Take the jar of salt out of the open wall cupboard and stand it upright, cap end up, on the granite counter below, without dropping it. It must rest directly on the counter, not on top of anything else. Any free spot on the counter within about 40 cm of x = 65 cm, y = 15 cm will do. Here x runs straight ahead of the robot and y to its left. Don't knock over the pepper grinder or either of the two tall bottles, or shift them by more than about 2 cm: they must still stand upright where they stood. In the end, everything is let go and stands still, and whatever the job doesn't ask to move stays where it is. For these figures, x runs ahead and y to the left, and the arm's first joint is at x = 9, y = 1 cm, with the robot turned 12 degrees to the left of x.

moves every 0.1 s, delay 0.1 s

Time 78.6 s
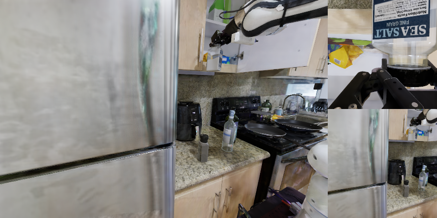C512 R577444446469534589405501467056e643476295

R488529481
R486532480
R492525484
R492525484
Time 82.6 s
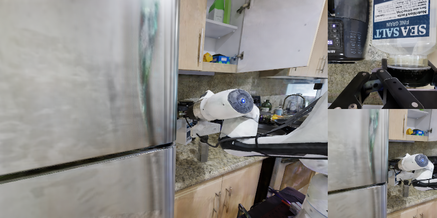C512 R526545406471538588405501468056e613505264

R506522504504504503490
R505526504504504503490
R506518505504504502490
R506519507504504502490
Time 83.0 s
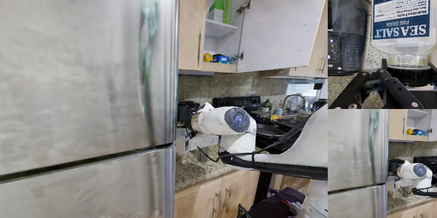C512 R524558405471538588405501468056e607511262

R506520507504504503490
R505522507504504503490
R506526508504504503490
R507525509505504503490
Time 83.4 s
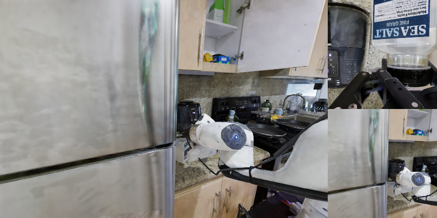C512 R523570403472539588405502469056e602517261

R507514511505504503490
R507508512505503503490
R506503513505503503490
R505497512504503504490
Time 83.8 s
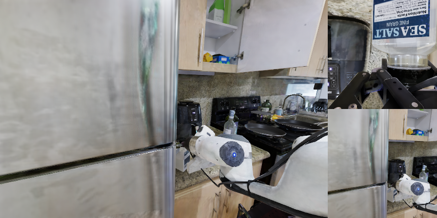C512 R524582403472538588405502469056e598523260

R505493512504503504490
R504489511504503504490
R504486511504503503490
R504486511504503503490
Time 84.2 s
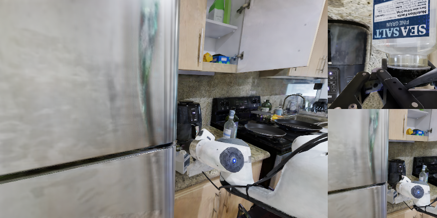C512 R524585403471537588405502469056e596527260

R505486510503504503490
R505486510503504503490
R505486510503504503490
R505486510503504502490
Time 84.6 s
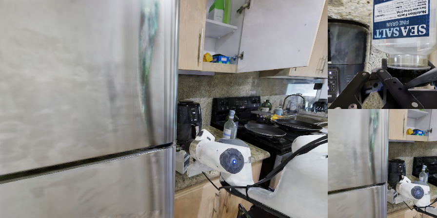C512 R524585403471537588405501469056e596528260

R505491510503503502490
R504496508502503501490
R502502505
R501503502
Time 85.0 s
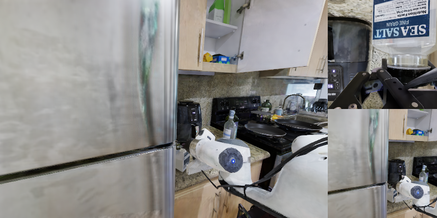C512 R525584405473535590404500471056e595529260

R500504501
R500504501
R501506501
R501509500
